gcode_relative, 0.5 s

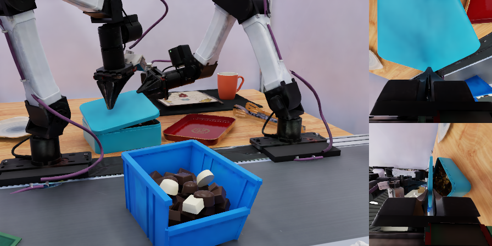R 253 53 116, -20 97 -16, 19 -12 -97, 12. L 135 145 117, 12 -10 -99, -64 -77 0, 0. Camera -860 203 354, 93 -24 -29, -25 -97 0

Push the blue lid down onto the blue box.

T1 G91 G1 X6.6 Y-4.4 Z-27.1 A0.0 B0.1 C0.1 S9.8
T2 G91 G1 X-0.5 Y0.9 Z-22.2
